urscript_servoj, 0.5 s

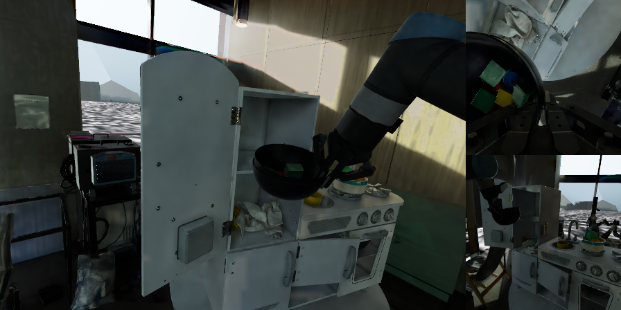R joints -189 -114 143 -145 -89 67, 388 76 644, 44 -6 -90, -87 -26 -41, 5. Camera 143 510 780, 78 -59 -21, -59 -80 8
servoj([-3.3026, -1.9908, 2.4881, -2.5302, -1.5580, 1.1674])
rq_move(239)

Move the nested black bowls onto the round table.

servoj([-3.4748, -1.6216, 2.5516, -2.7610, -1.5144, 0.8061])
rq_move(255)
